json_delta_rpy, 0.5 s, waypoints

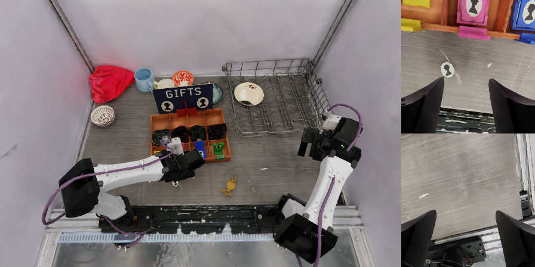R 191 -402 197, 55 -15 -82, -25 -97 1, 80. L 163 92 82, 50 6 -87, 21 -98 6, 58. Camera -167 -5 978, 50 1 -87, -1 -100 -2

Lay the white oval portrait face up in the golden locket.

{"left": {"position": {"x": -14.8, "y": 29.6, "z": -5.0}, "rotation": {"roll": 2.1, "pitch": 6.3, "yaw": 8.9}, "grip": 0.68}}
